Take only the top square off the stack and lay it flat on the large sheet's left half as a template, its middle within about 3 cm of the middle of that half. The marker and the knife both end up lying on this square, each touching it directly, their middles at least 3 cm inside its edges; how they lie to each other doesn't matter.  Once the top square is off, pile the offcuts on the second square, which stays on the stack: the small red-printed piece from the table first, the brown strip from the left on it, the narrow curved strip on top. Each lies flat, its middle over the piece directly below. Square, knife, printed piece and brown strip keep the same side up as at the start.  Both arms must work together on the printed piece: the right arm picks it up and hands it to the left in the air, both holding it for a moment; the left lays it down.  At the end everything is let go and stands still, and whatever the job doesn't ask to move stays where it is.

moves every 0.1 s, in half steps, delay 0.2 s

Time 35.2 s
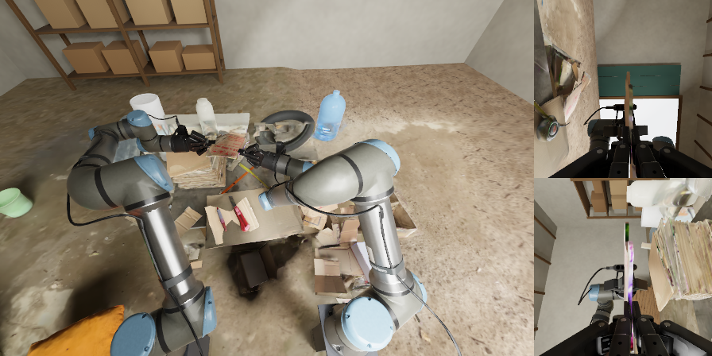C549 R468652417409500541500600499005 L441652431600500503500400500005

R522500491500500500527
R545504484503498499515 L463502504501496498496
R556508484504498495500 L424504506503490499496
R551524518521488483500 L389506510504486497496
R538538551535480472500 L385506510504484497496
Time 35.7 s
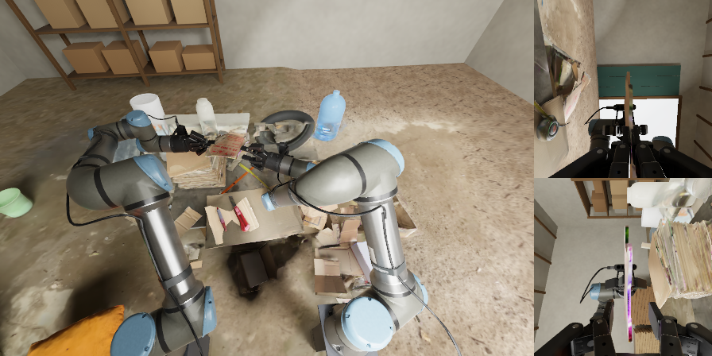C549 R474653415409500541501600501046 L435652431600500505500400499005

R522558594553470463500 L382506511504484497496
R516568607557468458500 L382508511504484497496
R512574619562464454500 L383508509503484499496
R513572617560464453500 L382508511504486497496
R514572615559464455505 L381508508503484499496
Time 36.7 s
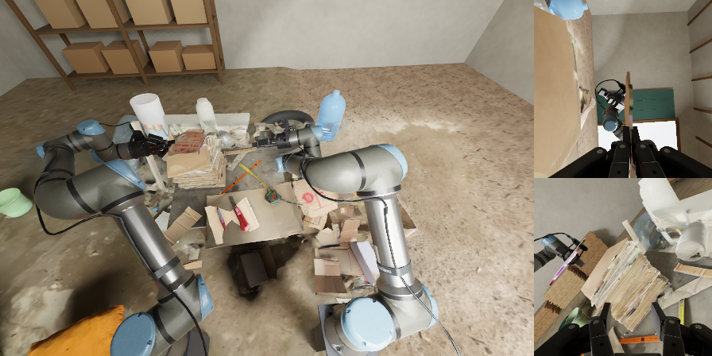C549 R482675455407536511532559574051 L389653435596496526497400495005

R503576605548472463500 L411528506503488499496
R492578596539476470500 L438544504501492498496
R485578588535478472500 L454556505501494498496
R478582580528484478500 L475570501
R476582575524486482500 L484578501
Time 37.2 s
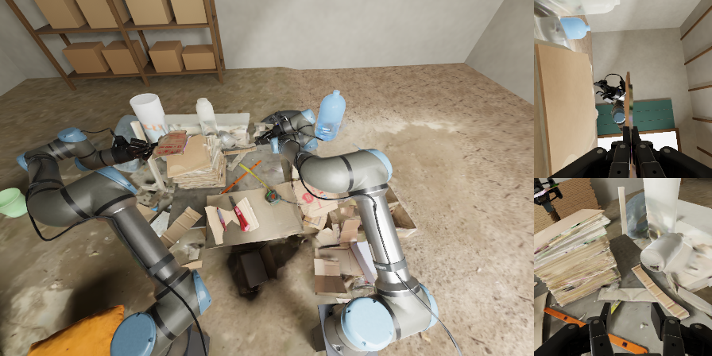C549 R482691478418556510524519595051 L371660436594494534496400493005

R473582567518488486500 L494554499
R472582564518488486500 L498526499
R478580547511492490500 L498504499
R484578534505496494500
R491552514
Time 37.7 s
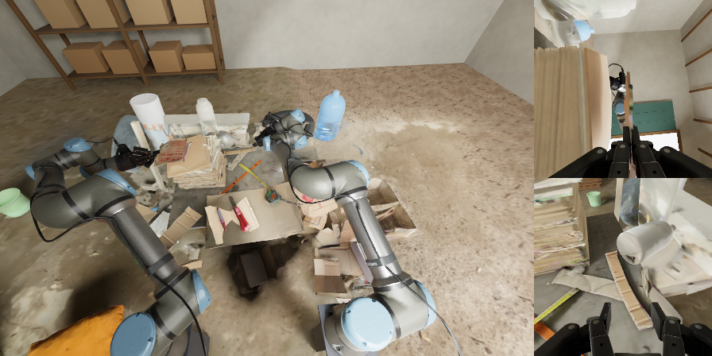C549 R477707494424564512516500599051 L369670436594494535496400493005

R495528506
R497510496
R499508497
R499508497
hold
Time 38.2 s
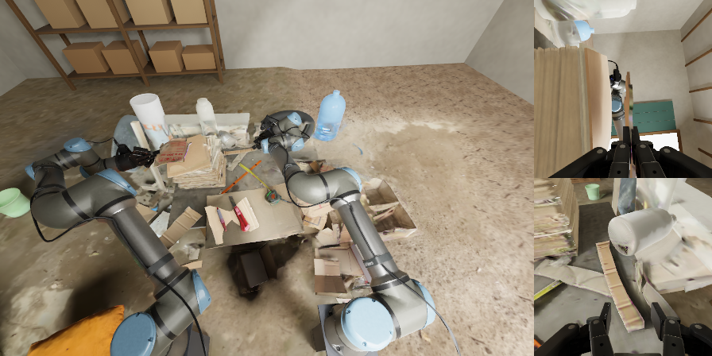C549 R476714496424564512516501599051 L369670436594494535496400493005

hold
L501512503
L503526504
L505534504
L507536503
L507530503
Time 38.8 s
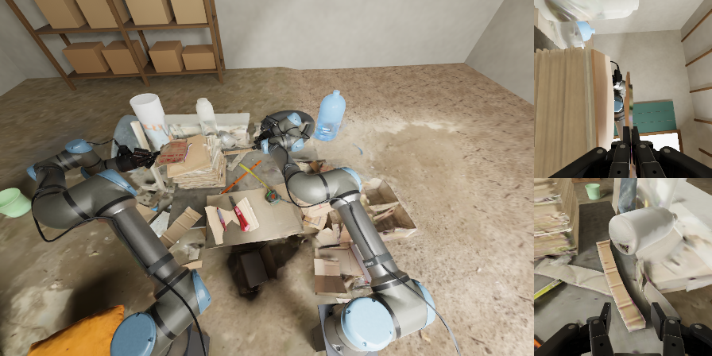C549 R476714496424564512516500599051 L369673436594494535497400493005

L505526503
L504518502
L503518499
L503510499500502500526
L503506499500502500526
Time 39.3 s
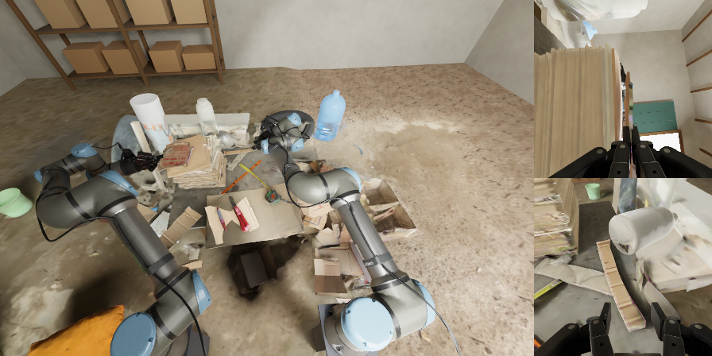C549 R476714495424564512516500599051 L370678437594494535497400493005

L502500501500502500525
L503500499500500500513
hold
hold
L499496502
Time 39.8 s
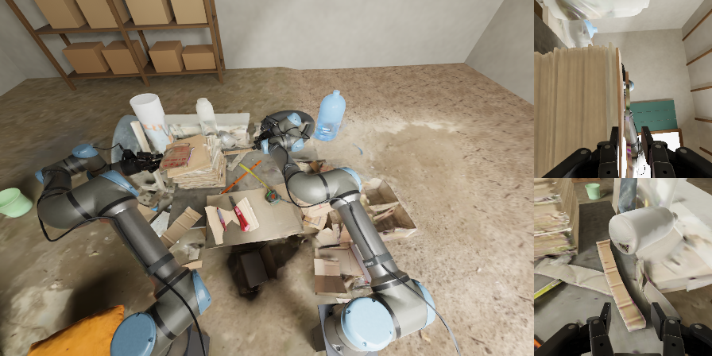C549 R476714495424564512516500599051 L370680437594494534496400493030

hold
hold
hold
hold
R496510500 L476502491
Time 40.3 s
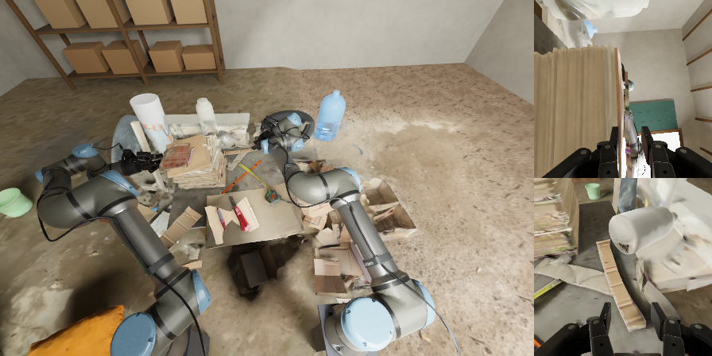C549 R476714495424564512516501599051 L370679437594494534497400492030

R490520502500502500500 L449504481
R488528503 L434506458497502505500
R489524504 L441506441496502509500
R494520504 L458506403492506523500
R496516503 L470502377489510532500
R499512497 L480504356486512540500
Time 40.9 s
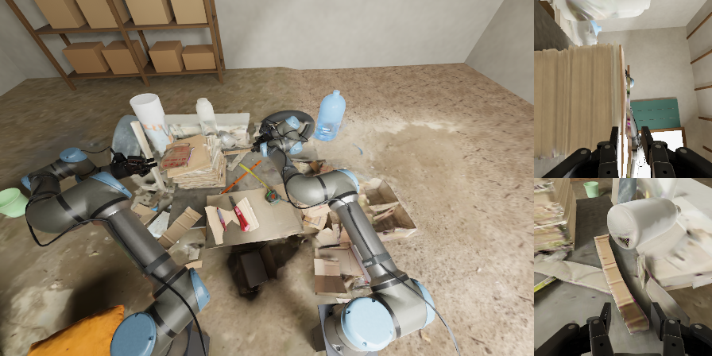C549 R474720496425565512516501599051 L359681424595503532505400496030

R501510494502496501500 L482506356487512538500
R502504486502490501500 L490516358488510534500
R503496479502484501500 L495524365489510532500
R507494481500484500487 L508536371491508529500
R506494483500486500487 L514542376493506525500
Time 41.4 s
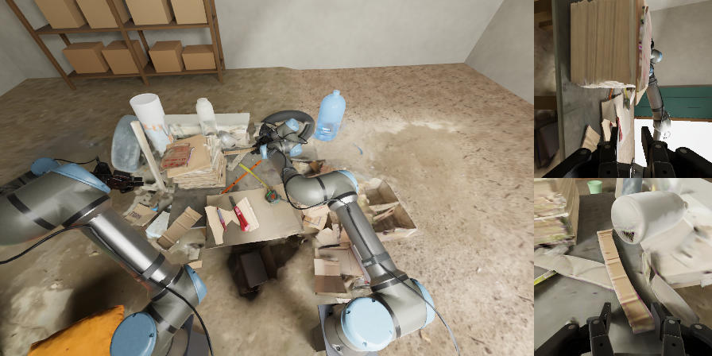C549 R474722493424564509511500599051 L356683395593530523530405503030

R505494494500492500460 L523552380494506522500
R504496497499496502462 L526558384493506519500
R504496502500500500464 L529562388493506519500
R502498501500500500472 L531562388493504519500
R502492501500500500472 L531562387495504520505
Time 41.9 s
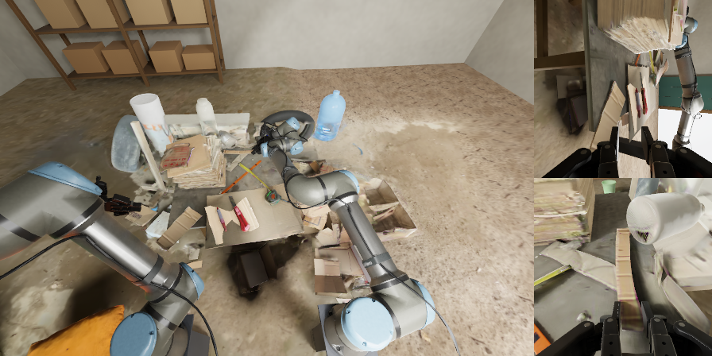C549 R474721491423564503505501600028 L361695368587547516546412506030

R502486501500500500472 L530562386493506519505
R501476498 L520542421496504514505
R501468498 L509522458497502507500
R509464495 L502504490
R515470492 L500502496
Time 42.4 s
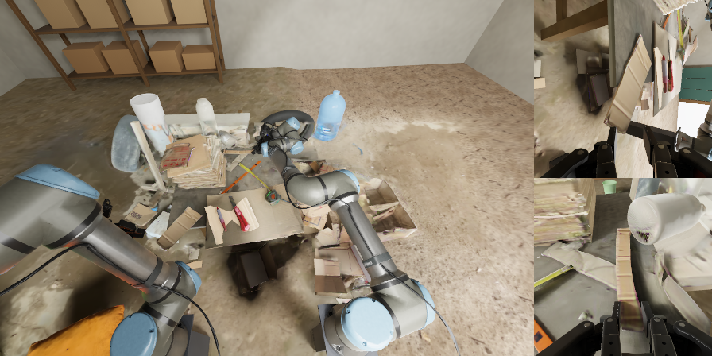C549 R474719490423564503505501600028 L367707348581557511557418508035

R535474486502496501490
R552470485502494501490
R561470483502490501490
R561468483500492500490
R563452479502494501490
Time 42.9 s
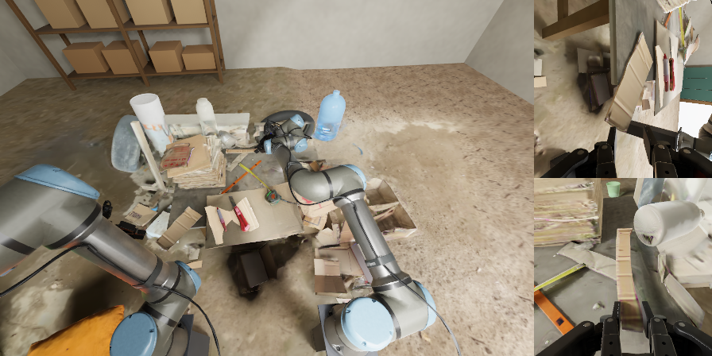C549 R482715487423564500501501600028 L367707347581558511557418508035

R565438475
R567422470
R569416471
R547442480
R520468494
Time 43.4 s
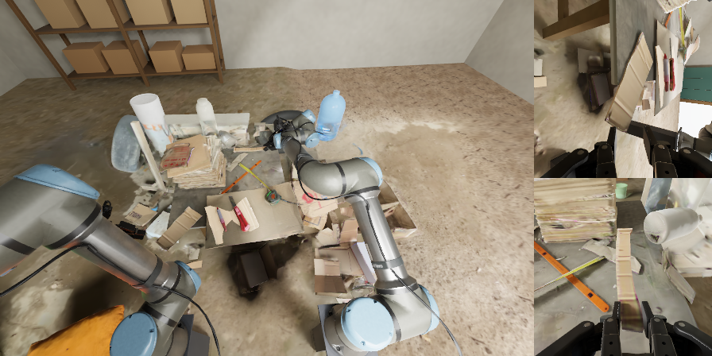C549 R498702480423564498498501600028 L367707347581558511557418508035

R501492503
R501494503
R500494500
R500494500
R500494500
R501494503
R501496503
R500496500
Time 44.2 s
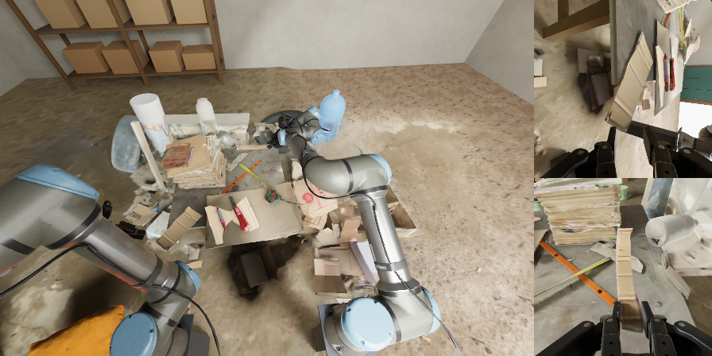C549 R499700480423564499498500600028 L367707347581558511557418508035

hold
hold
hold
hold
L504516500503500479500
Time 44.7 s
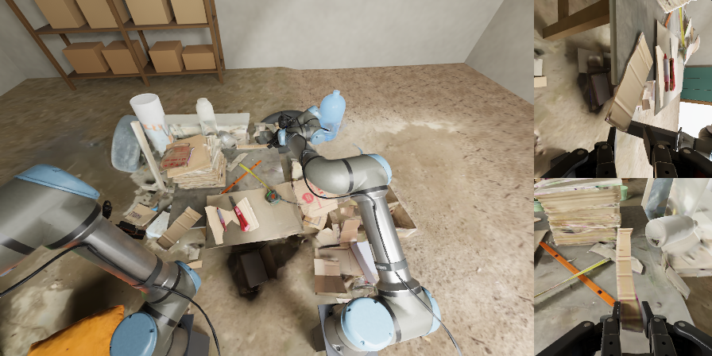C549 R499700480423564499499500600028 L367707347582557511556418508035

L511534501506500459500
L514548502509500443500
L514548502509500444500
L512548503509500444500
L512546503508500446500
L518538504505500456495
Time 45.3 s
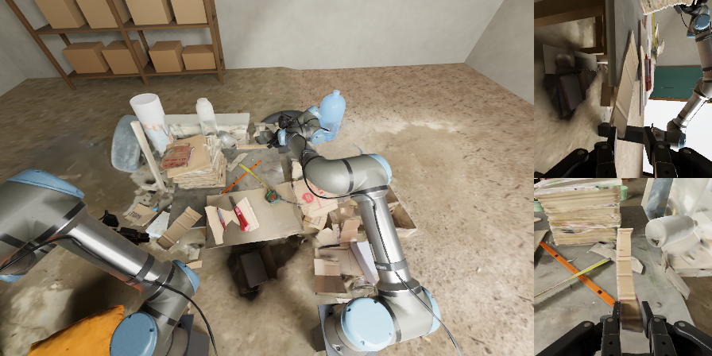C549 R499700480423564499499500600028 L369716348596523513523403503035

L523528502505500467495
L530514503503500484495
L533508505502500492500
L537502506
L537502506
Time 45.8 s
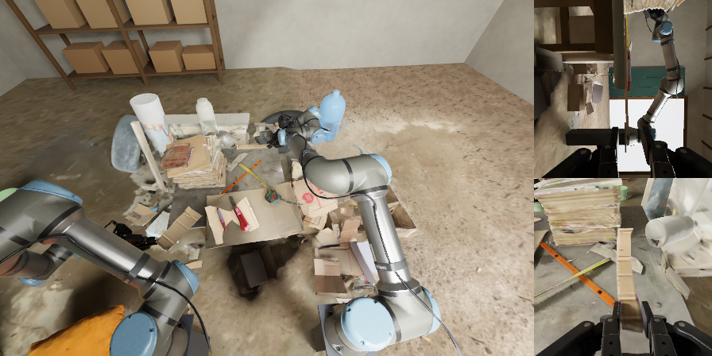C549 R499700480423564499499500600028 L375722348599500514500400500030

L522500504500500500470
L511498501500500500470
L502498501500500500471
L502498501500500500487
hold
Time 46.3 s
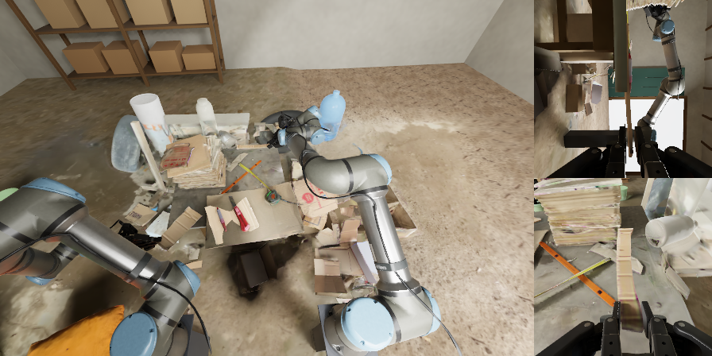C549 R499700480423564499499500600028 L379722349599500514500400500004

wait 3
R501448483 L496470494
R503396466 L494440488
R503354453 L480402486502498501497
R501354452 L471388491503494499497
R497360450 L454364494505490498497
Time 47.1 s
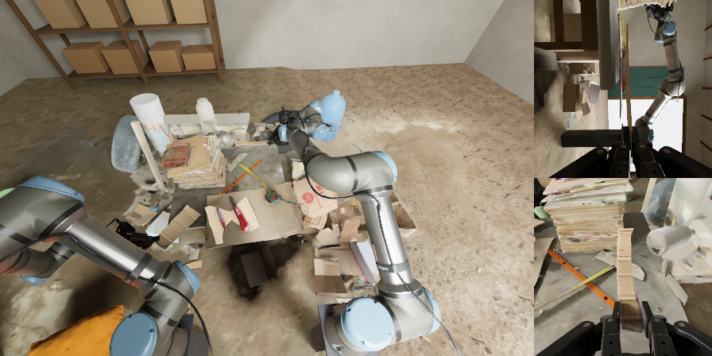C549 R500685475423564499499500600028 L378713348599500514500400500004

R493364448 L446354497505488498497
R471390440500504500490 L442348501505486498497
R452412433500510500490 L443352504504486497497
R420450422501518498490 L452374526504488497497
R400472417503522499490 L461398546504490500497
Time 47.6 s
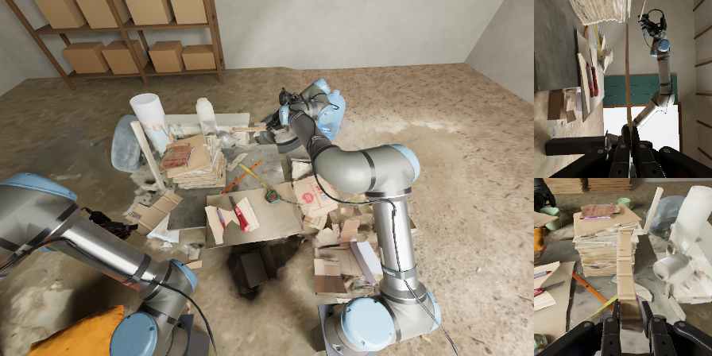C549 R494656461423564503503499600028 L366678347597497524497400496004

R381492410504524497490 L480440584504492500497
R377496409503524499490 L492464607503494499497
R375498408503526499490 L504494632
R378500407503526499490 L508504641501496498497
R378500407505526498490 L512512647
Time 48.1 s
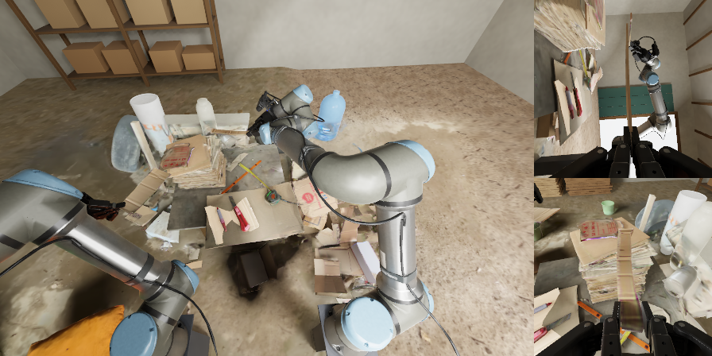C549 R471653444425564517520497598028 L362667366596495528497400494004

R377500409504526497490 L512512647503496499497
R375500408503526499490 L510514646502496501497
R377500409503526499490 L510514646
R380502408504524500490 L510514646501496498497
R382502409504524500490 L512514647
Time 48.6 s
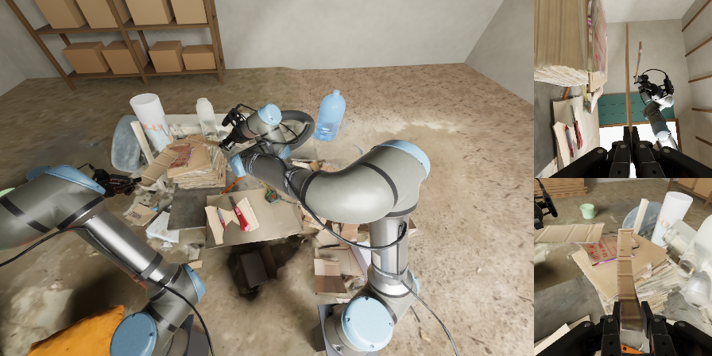C549 R443652424432564534540494592028 L365669399595495531497400493004

R424502442503516499490 L508510595
R466502473501508498490 L503506541
hold
hold
hold
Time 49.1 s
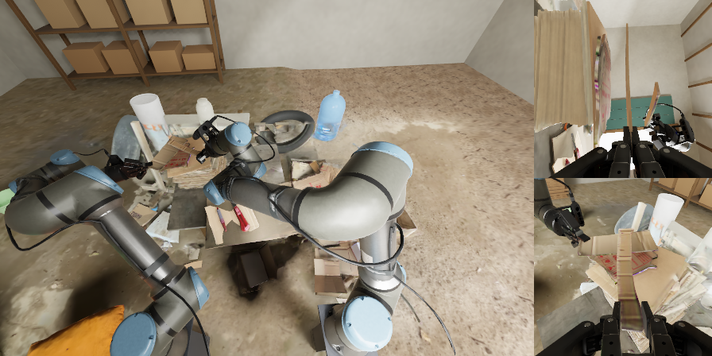C549 R429652412436564543550491586028 L366670417594494532496400493004

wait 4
L504516502
L507530503
L509540504
L509536504
L505528503
L504522502
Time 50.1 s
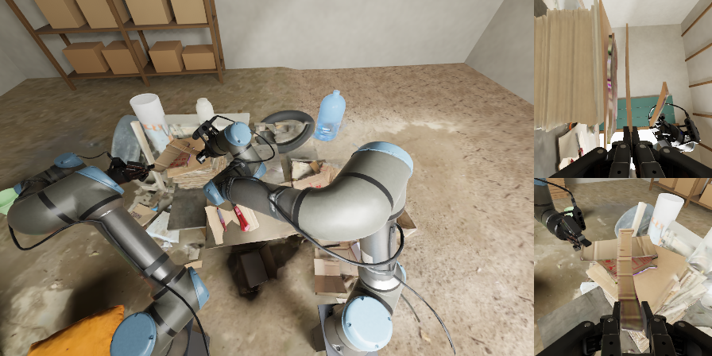C549 R429652412436564543550491586028 L367676418594494532496400493004

L502512501500498500526
L502508501500498500526
L500502500500498500526
L500498500502500501514
L500496500
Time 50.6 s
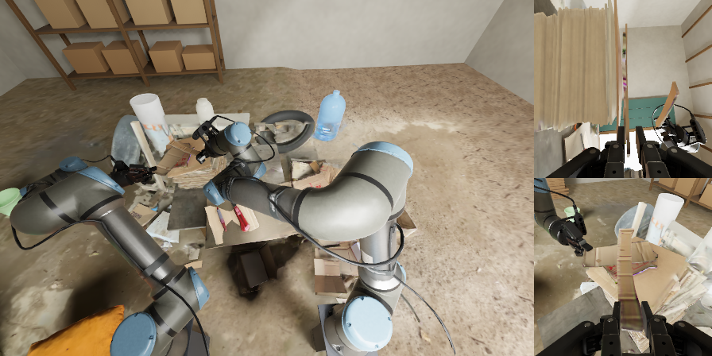C549 R429652412436564543550491586028 L368680418594494533496400493028

L500496500
R473508514 L492498498
R446516530 L486498496
R422522543 L466500488
R419522546 L450504483
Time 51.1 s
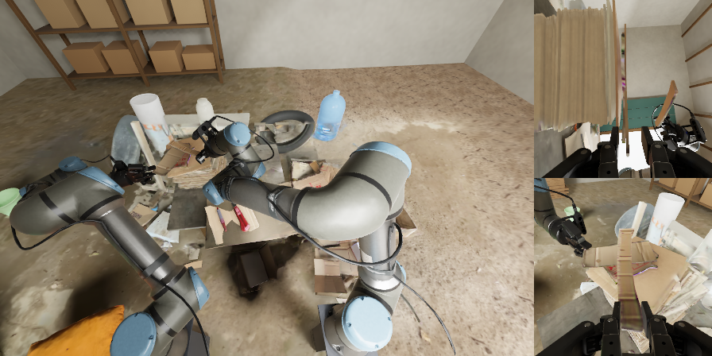C549 R424654414436564543549491587028 L367679417594494533496400492030

R420524544 L432504470
R422526543 L430502460
R435534535 L422498441
R443538531 L417494428
R456546523 L437494441
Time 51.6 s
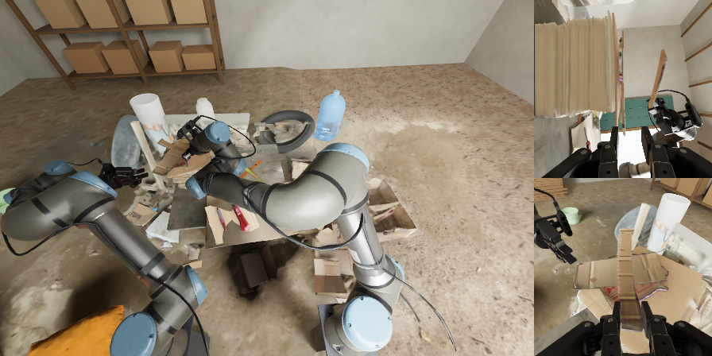C549 R407660424436564543549491587028 L353679410594494533496400492030

R458546522 L462496464
R476530513 L488500488
R488510507 L494500495
hold
hold
